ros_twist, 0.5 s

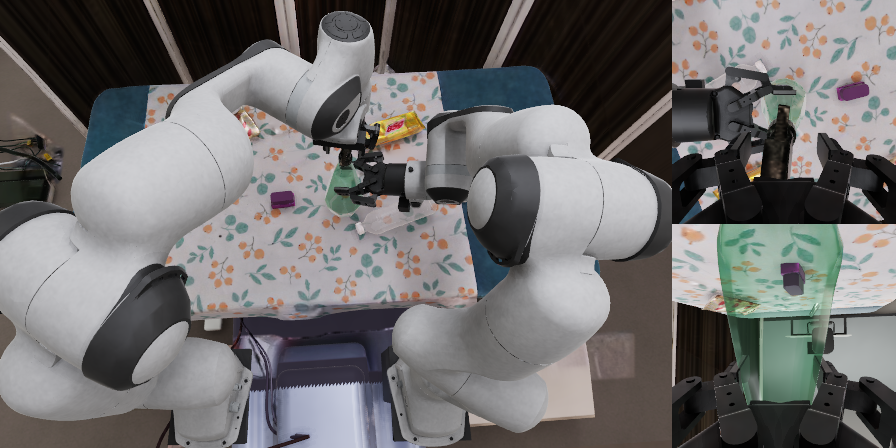R 440 -64 160, 19 94 -28, -98 20 1, 56. L 439 -65 294, 0 0 -100, 17 98 0, 59. Camera -31 -43 1077, 36 0 -93, -2 -100 -1

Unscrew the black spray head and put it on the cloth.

right_twist: {linear: {x: 0.000, y: 0.000, z: 0.000}, angular: {x: 0.00, y: 0.00, z: 0.00}}
right_gripper: {position: 0.017}
left_twist: {linear: {x: 0.000, y: 0.002, z: 0.002}, angular: {x: 0.00, y: 0.00, z: 0.00}}
left_gripper: {position: 0.000}
